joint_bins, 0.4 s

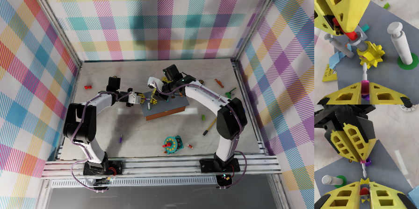R joints 36 105 87 -35 -28 -32, 343 33 174, 16 69 -71, 97 -23 0, 9. L joints -11 99 58 -11 60 83, 349 93 129, 13 -90 -41, -86 10 -50, 8. Camera -162 21 959, 49 -1 -87, -2 -100 -1

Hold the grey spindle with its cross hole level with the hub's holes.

128 128 128 128 128 128 0 126 131 130 132 127 124 0
